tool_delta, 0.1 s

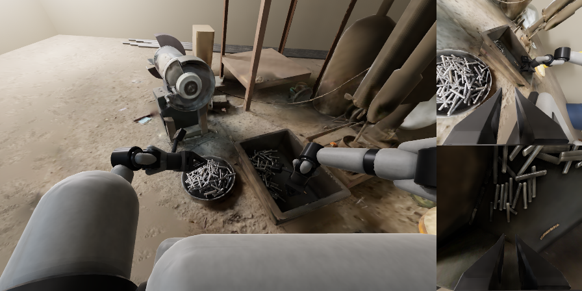R 299 669 373, -6 100 -6, 63 8 77, 19. L -58 501 401, 83 45 33, 56 -68 -48, 23. Base. Camera 748, 0 72 69, 100 0 0

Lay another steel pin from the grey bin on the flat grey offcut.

R500496512501499500501 L500500500500500500501 B500500500
